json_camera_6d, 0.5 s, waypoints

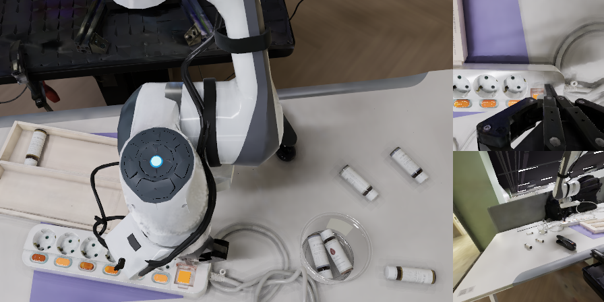R -58 171 718, 2 47 88, 99 13 -9, 0. Camera 788, 0 -45 -89
{"arm": {"position": [-0.058, 0.171, 0.718], "rotation": [0.160, -0.875, 0.457, 0.987, 0.132, -0.093], "gripper": 0.000}}

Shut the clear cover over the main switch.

{"arm": {"position": [-0.068, 0.195, 0.716], "rotation": [0.153, -0.882, 0.445, 0.988, 0.136, -0.070], "gripper": 0.000}}
